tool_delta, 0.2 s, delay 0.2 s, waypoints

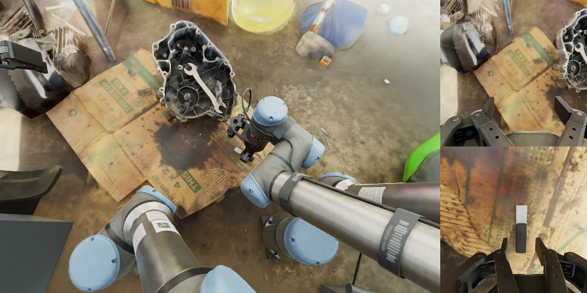R 134 711 257, -1 100 0, 55 1 83, 44. L -384 320 287, -8 87 48, 99 2 13, 88. Camera 755, 3 93 37, 100 -3 0

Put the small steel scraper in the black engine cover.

R500501509500500500499
